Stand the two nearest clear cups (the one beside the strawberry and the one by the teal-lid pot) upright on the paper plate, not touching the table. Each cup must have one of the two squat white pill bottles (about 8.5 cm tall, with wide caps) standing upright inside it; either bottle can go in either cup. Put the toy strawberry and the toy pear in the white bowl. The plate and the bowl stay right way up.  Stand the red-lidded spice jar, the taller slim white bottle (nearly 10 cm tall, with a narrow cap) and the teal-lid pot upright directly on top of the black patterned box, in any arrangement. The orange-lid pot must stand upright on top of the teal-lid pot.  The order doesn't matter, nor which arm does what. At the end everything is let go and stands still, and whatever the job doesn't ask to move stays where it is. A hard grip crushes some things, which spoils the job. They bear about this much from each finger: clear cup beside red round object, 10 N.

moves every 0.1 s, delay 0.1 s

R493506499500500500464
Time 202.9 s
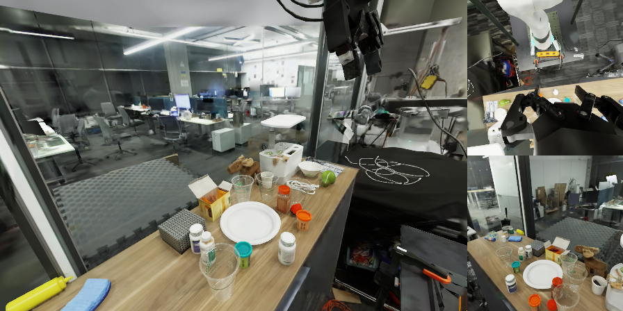C521 R555504331526594478422507438082e629436272

R485512499501500501464
R472526497502500502467
R461538495502500503476
R451552491503501504484
R444561489504502505493
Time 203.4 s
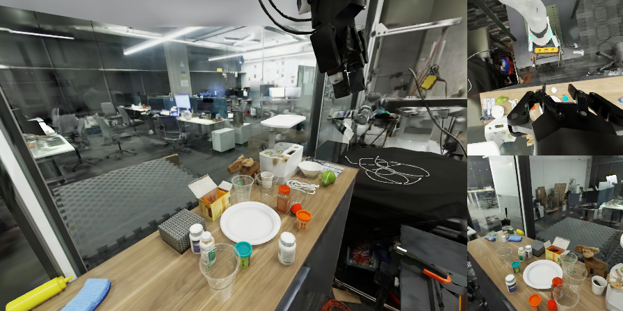C521 R544515330523596482423507437046e625435275

R440567489505502507500
R439569489505502507500
R440568490505502508500
R440568492505502508500
R439567494505502509500
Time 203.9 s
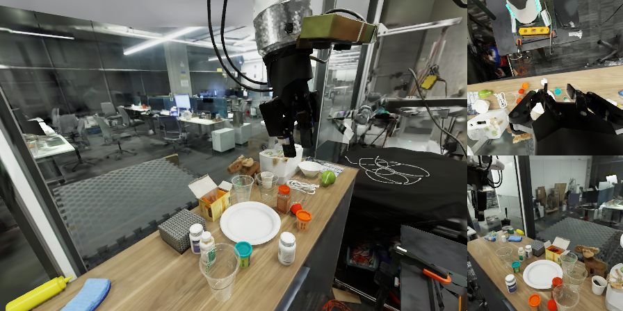C521 R524538328515598489422505437046e615436282

R439567495506502509500
R439568497506502508500
R440568499507501507500
R443566501506501506500
R444562502505501505500
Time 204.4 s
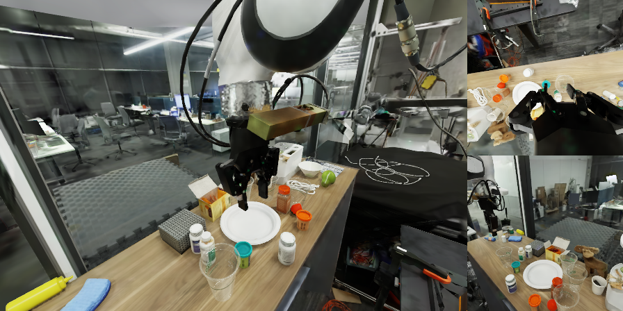C521 R502566325504600496421501438046e597441293

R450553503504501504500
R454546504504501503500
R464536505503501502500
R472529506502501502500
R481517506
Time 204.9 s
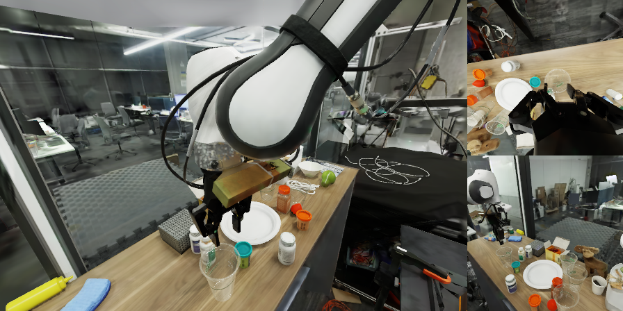C521 R490583325501600498421499438046e584448300

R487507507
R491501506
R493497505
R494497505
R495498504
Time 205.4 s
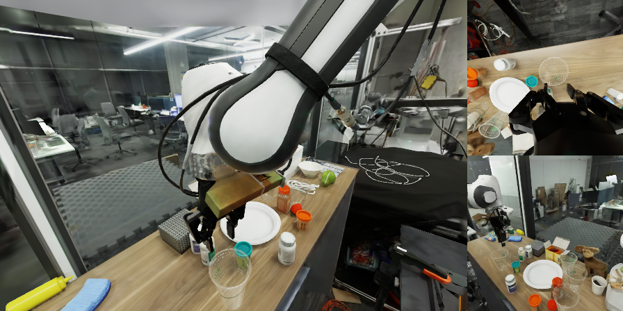C521 R488584326500600498421499439046e581450301

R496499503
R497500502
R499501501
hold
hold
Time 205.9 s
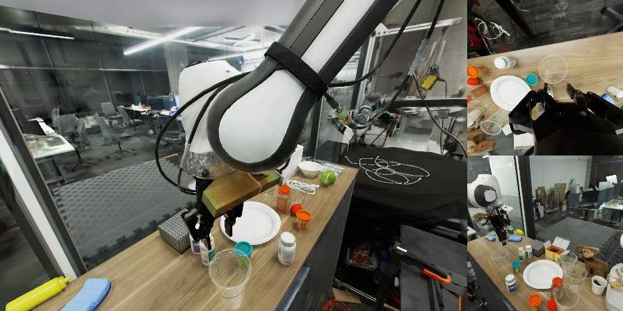C521 R487584326500600500421500439046e581450301

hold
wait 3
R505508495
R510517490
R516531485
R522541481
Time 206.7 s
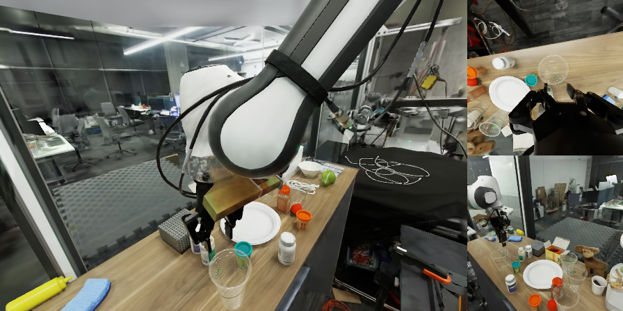C521 R488587325500600500421499439046e579452302

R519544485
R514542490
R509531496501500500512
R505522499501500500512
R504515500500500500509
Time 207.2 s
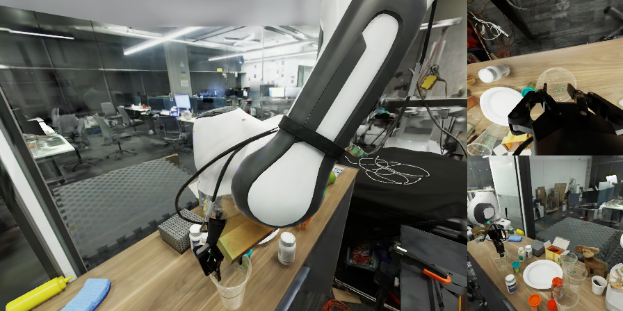C521 R492603321500600500421500439058e575456303

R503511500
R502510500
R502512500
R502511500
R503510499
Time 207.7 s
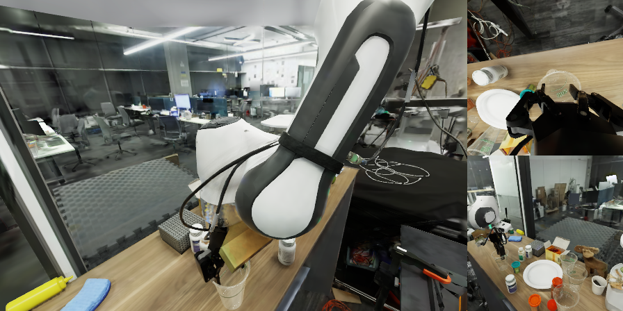C521 R492604321499600500421499438058e574457304

R503509499
R503509499
R503509499
R503509499
R503509499
R503509499
R505496499
R506482498
R507466502
R507450506
R510445517
R513445526
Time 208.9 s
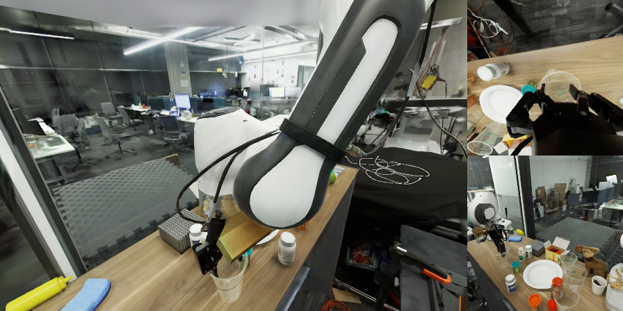C521 R491594325498600502421500439058e577454303

R516457541
R517470552497499498500
R518482565497499498500
R518489575497499498500
R516496576496499498500
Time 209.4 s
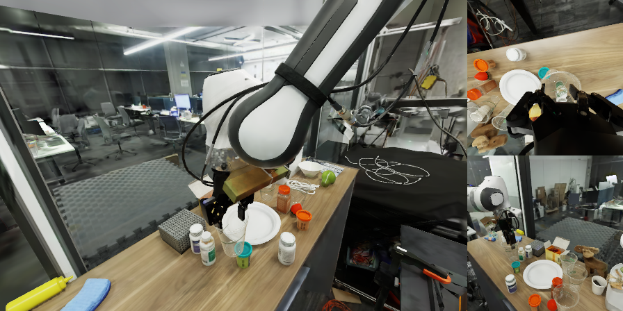C521 R495585346499600504420502440058e583451306

R513501572495498498500
R508512559495498499500
R504521548495498499500
R501532532495498499500
R499540520495498499500
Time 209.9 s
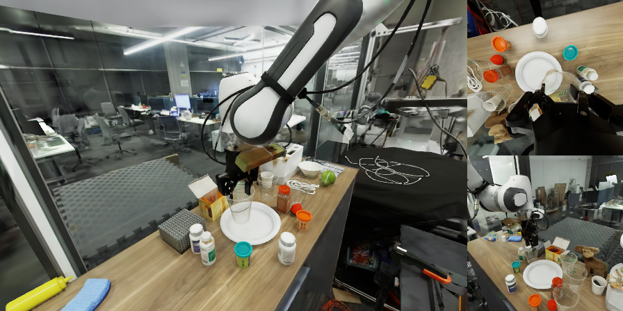C521 R501590372501600503420503440058e582457316

R498538510496498500500
R496534505497498501500
R496525502497498502500
R497518502498498501500
R497512501
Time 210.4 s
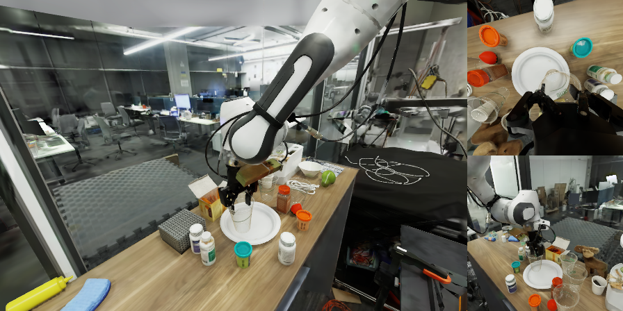C521 R501601374501600501420502440058e578463321

R498508502
R498504501
R499501501
hold
hold
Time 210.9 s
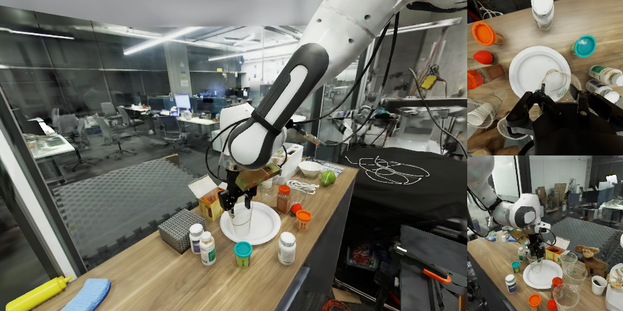C521 R500603374501600501420502440058e577465322

hold
hold
R500499500499498501490
R499499499499499501490
R499500499498500501492
hold
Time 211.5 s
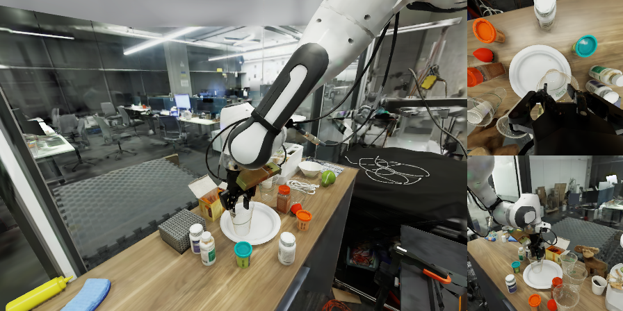C521 R500603374501600501421501438048e577465322

hold
R500500500500500500500
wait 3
R501489499
R502479498
R501463497500500500516
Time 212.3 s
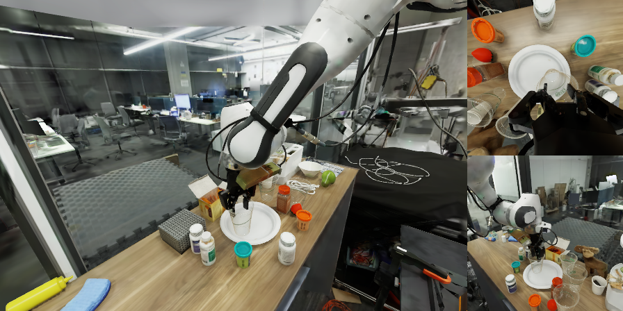C521 R500602375500600501421500439048e577464322

R501449495500500500516
R492450489499500499513
R484456483499500498506
R466476474
R451493469
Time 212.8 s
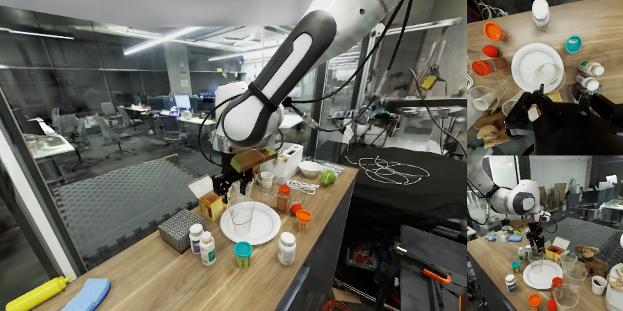C521 R494588373499600501422500437064e578461318

R441508465498502498500
R436519465498502498500
R442525472499503498500
R449527479499503498500
R463526488500503498500
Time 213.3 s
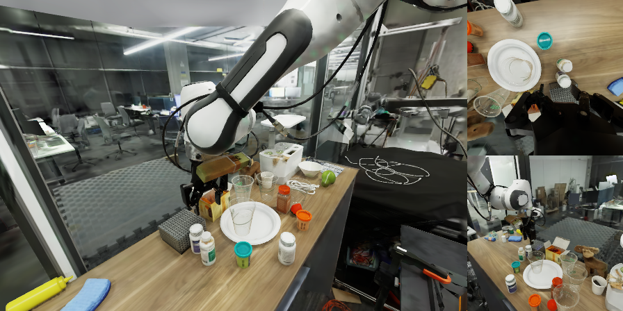C521 R471593359498600499423498436064e569469316

R475524495500503497500
R487516500501503497500
R494508503501503497500
R498502503501503497500
R500498503502503497500
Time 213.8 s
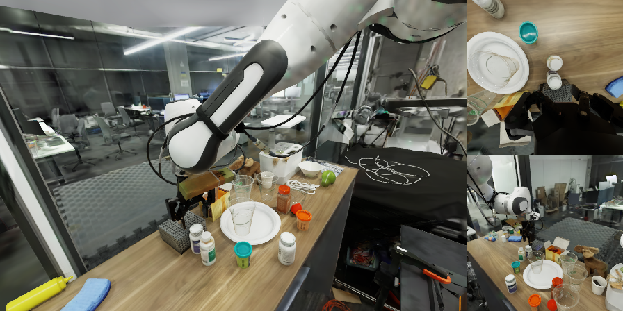C521 R466598358498600498423497437064e564476317

R501498502502503497500
R502498501502503497500
R502499501502502498500
R502500501
R502501501
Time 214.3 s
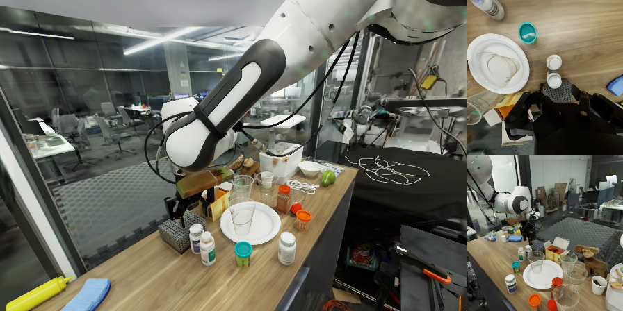C521 R466598358500600500421499439064e563476317

R502501501
hold
hold
hold
hold
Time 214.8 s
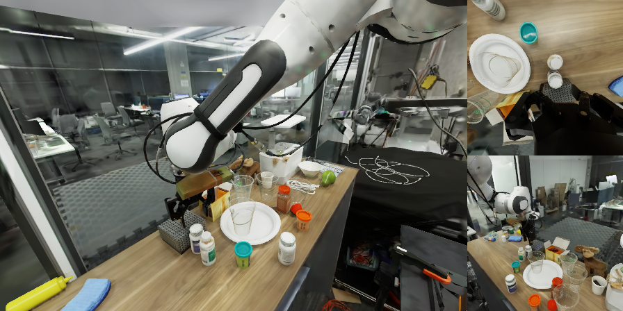C521 R466598358500600500421500439064e563477316

hold
R500508499
R500516499
R500521499
R499523500
R496519502
R494515502
R493508503
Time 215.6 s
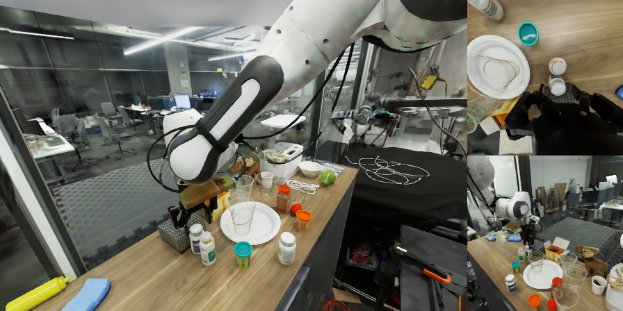C521 R468605357502600499421501439064e562479317

R492504503
R492501503
R493500503
R493500503
R494500503
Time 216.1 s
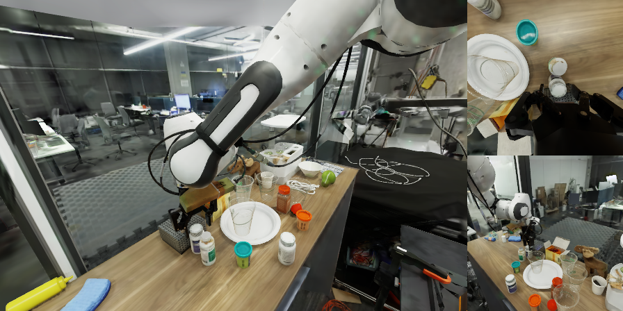C521 R468606358501600499421501438064e561480317

R495501502
R496501502
R498501501
hold
hold
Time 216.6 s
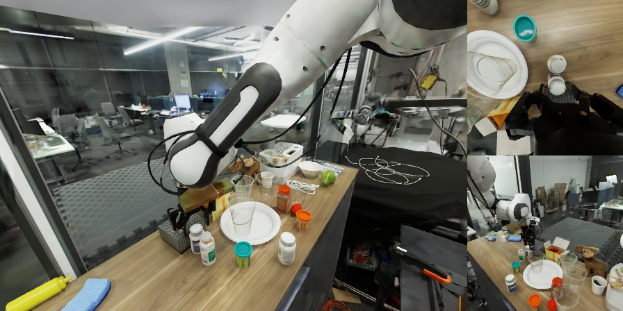C521 R466606358500600500421500438064e561480317

hold
hold
R500500500500500499460
R500500500500500499460
R501500499499500499460
R501500499499500499460
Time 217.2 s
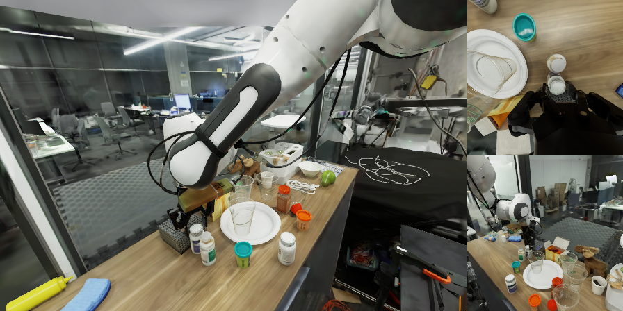C521 R466606358500600500421500439042e561481317

R502500499499500499460
R502500499499500499461
R502500499499500499461
R502500499499500499461
hold
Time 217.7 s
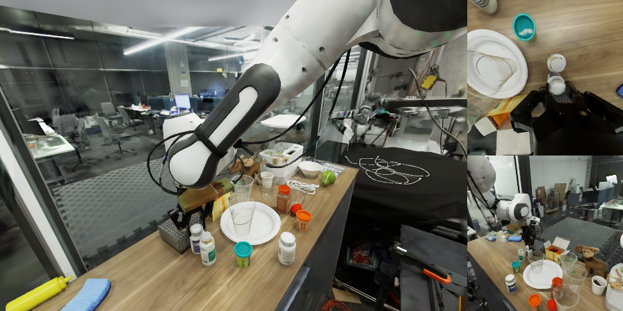C521 R466606358500600500421500439039e561481317

hold
hold
hold
R506492502
R511484505
R515464509
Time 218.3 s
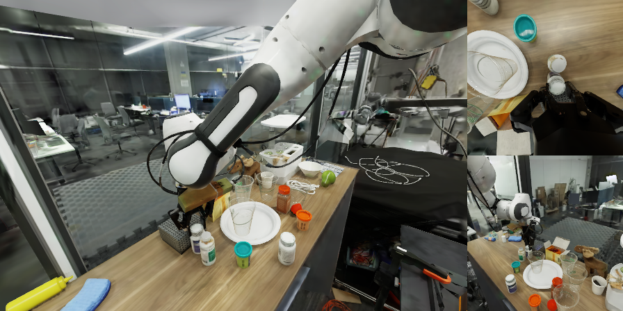C521 R467606359501600500421501439039e562479317

R517444512
R522424514
R527411514
R540418515
R551431516498498501490
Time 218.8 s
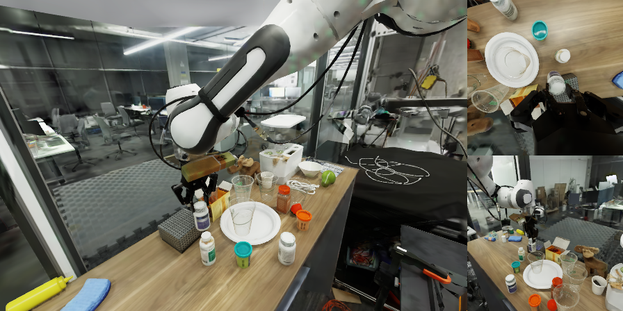C521 R471584368501600502420502440039e568470317

R563450513498498501490
R571463510498498501490
R567481502498498501490
R560493497498498501490
R545516492498498502490
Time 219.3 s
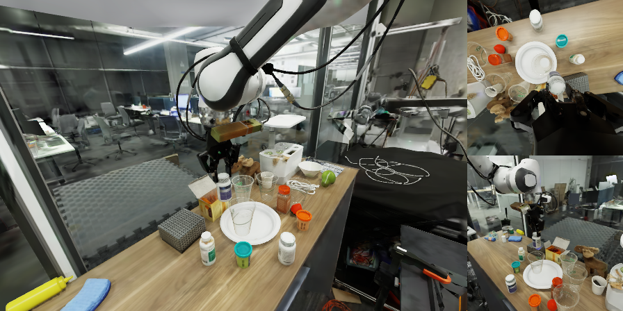C521 R492571376504600500420503440039e580458316

R533536491499498504490
R520550491500498504490
R513558493500498504490
R506555496500498504490
R502550499501498503490
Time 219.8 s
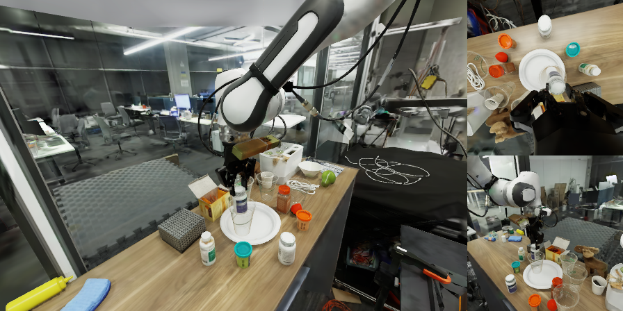C521 R500588374503600499420502440039e581458318

R500540501501498503490
R499531502502498503490
R498522503502498503490
R497516503502497503490
R497511504503497502490
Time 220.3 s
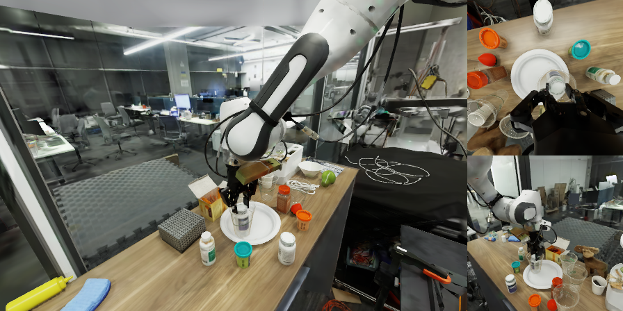C521 R501601373502600497420500440039e578464322

R497508504503497502490
R497504505503498502490
R497501505503498502490
R497499505503498502490
R497499505503498502490
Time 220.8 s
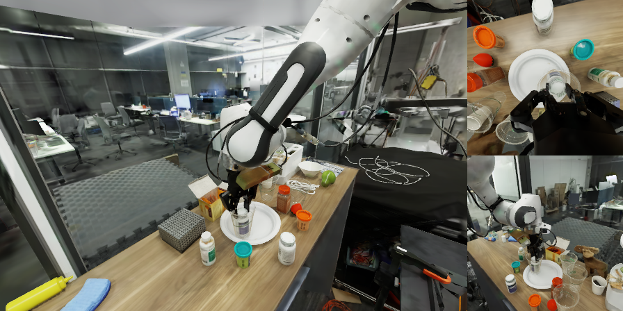C521 R501604373502600498420500440039e576465322

R497499505503498502490
R498499504502498502490
hold
hold
R502500499
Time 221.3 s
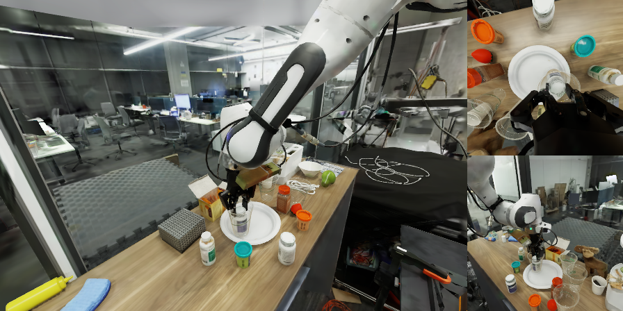C521 R500603374500600500421500439039e576465322

R502500498
R502500498
R502500498
R501499499
hold
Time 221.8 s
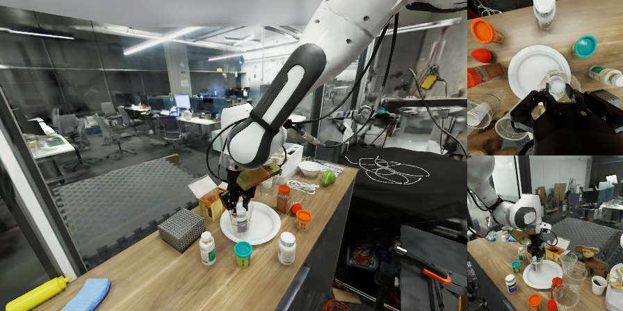C521 R500603374500600500421500439039e576465322

hold
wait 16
R500500499500500500514
R500500499500500500508
R500500499500500500508
hold
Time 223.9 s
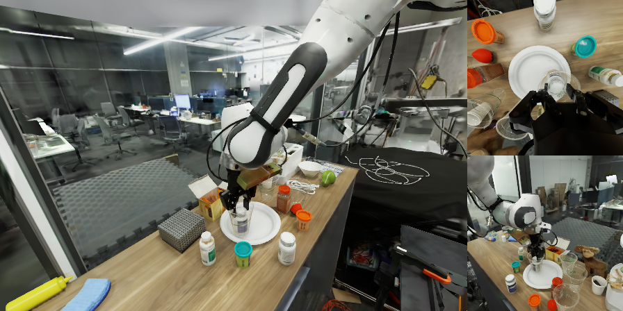C521 R500603374500600500421500439047e577464321

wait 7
R501490499
R502479499
R502462498500500500527
R503450497500500500527
R505453487500500500524
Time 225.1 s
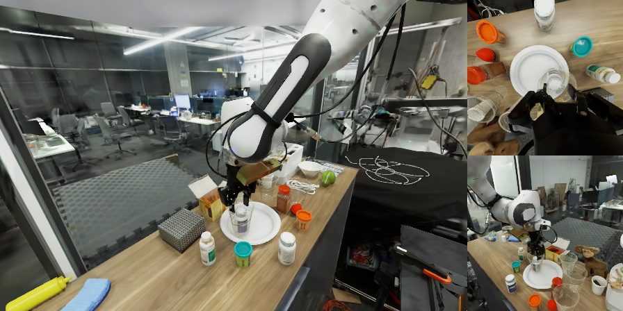C521 R500596374499600501421500438058e579461319

R506462478500500500516
R508485460501501501508
R508504447502501502500
R506521437504502503500
R504531432506502504500
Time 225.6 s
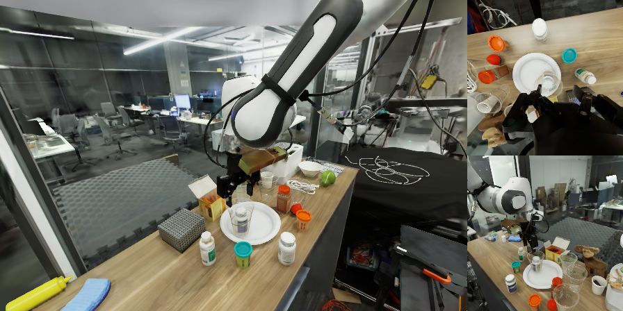C521 R500589362497600503422500437074e583454312

R503536444506502504500
R503538458505502503500
R502533479504502503500
R500531494504502502500
R498522504503502501500
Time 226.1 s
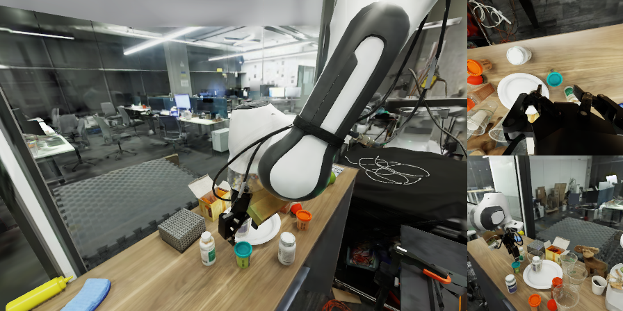C521 R502601343494600507422500437074e579454307

R496515507
R494509507
R493505507
R492504506
R493505505
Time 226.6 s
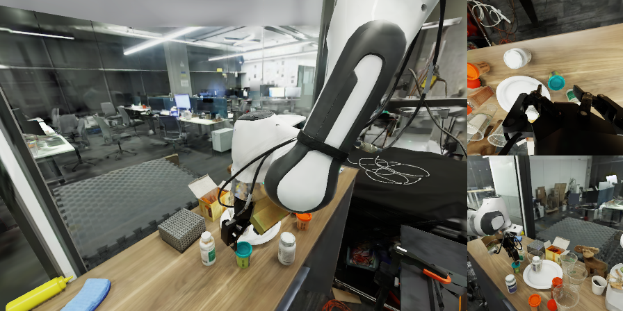C521 R502604344493599509421500438074e577456307

R494505503
R496504502
R498502502
hold
hold
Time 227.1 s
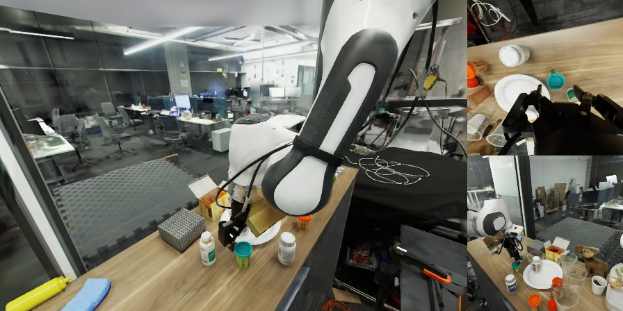C521 R501605345493599510421501439074e576457307

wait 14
R501508499
R502516498
R502522498
R500527499
R498526501
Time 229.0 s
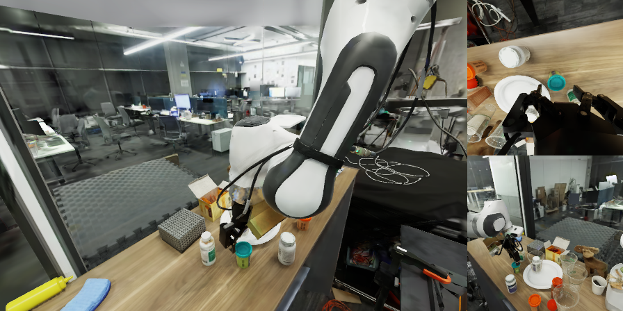C521 R502608344494599509422501438074e575458308

R496524502
R495518502
R493513503
R492509503
R492507504
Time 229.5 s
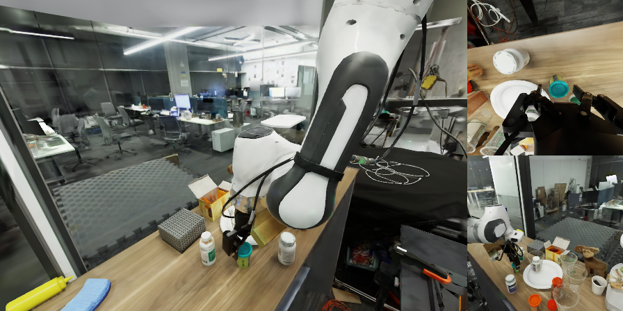C521 R503612344494599509422501438074e573460309

R492507503
R492507503
R493507502
R495506502
R497504501
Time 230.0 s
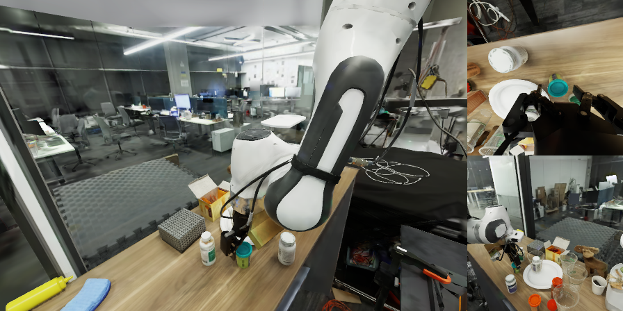C521 R501614344493599509421501438074e571461309

R499502501
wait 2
R501498500
R501498500
R501498500
R501498500
R501498500
R501498500
R501498500
R501498500
R501498500
R501498499
R501498499
R502499499
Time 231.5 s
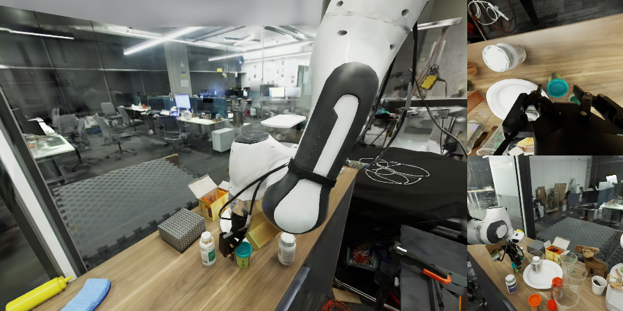C521 R501614345493599510421501439074e570462309

R502499499
R502500499
R503500499
R503500499500500500460
R503500499500500500460
R502500499500500500460
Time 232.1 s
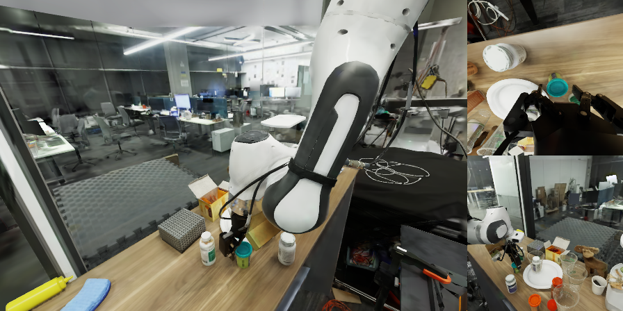C521 R501614345493599510421501439062e571462309

R501500500500500500460
R500500500500500501460
R500500500500500501460
R499500501500500501460
R499500501500500500460
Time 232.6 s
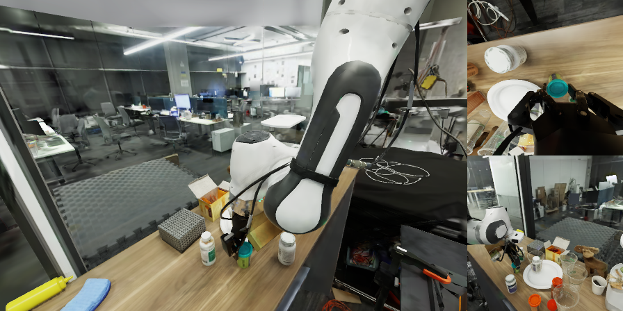C521 R501614345493599510421500439051e571461309

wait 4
R499491501
R499483501
R494466505500498500490
R492452506499497499490
R486441510499494499490
R480435514499493498490
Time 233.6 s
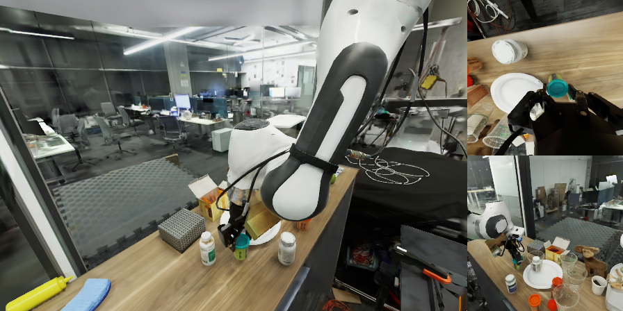C521 R498601348491599511423500437051e576457308

R472442517499493498490
R466453517498493498490
R459470517497492499490
R454485518496492499490
R443497522496491499490
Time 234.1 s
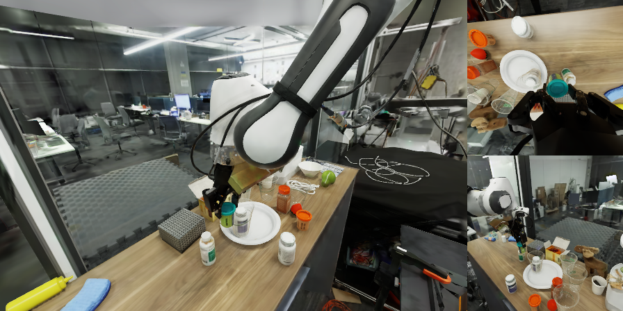C521 R488584356491599512428502431051e580454308

R432507526495491499490
R425515526495491499490
R421521525495491499490
R430530519495493499490
R439537513495494499490
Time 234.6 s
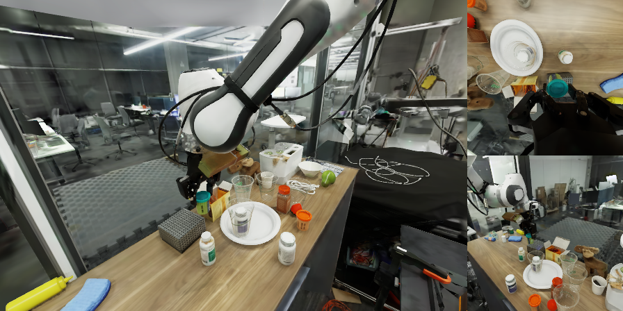C521 R468583366490599511435502424051e571465314

R456540506496495499490
R468539500496496499490
R479533497496497499490
R485526496497497499490
R489519495497498499490
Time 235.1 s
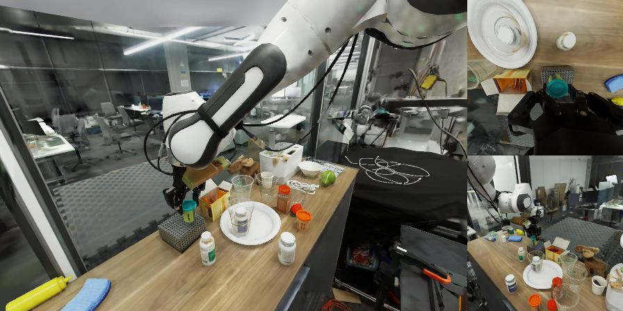C521 R459595369491599509437501422051e563478319

R490515495498498500490
R491511494498498500490
R491509494
R491508494
R491508494
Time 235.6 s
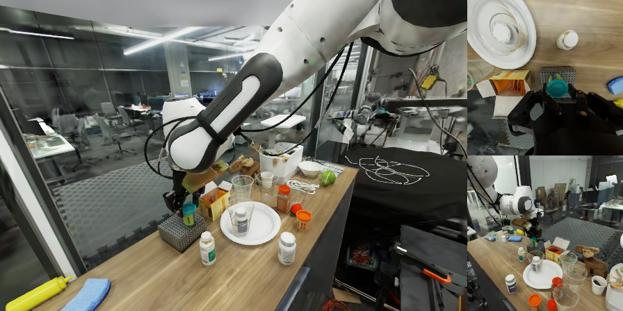C521 R459596369491599509437501422051e562480319

R491508494
R491508494
R492508495
R494506496
R497503499
hold
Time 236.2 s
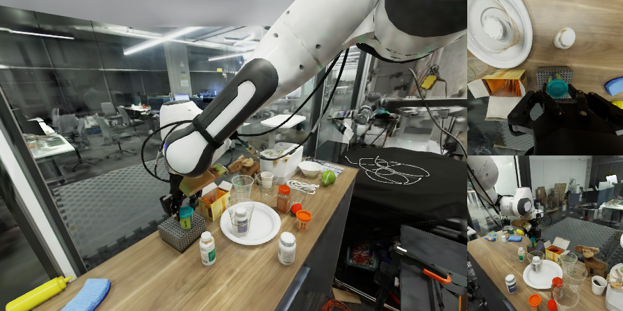C521 R456599367490599508439500421051e561482319

R502498501
R503499501
R503499500
R502499499
R501499499
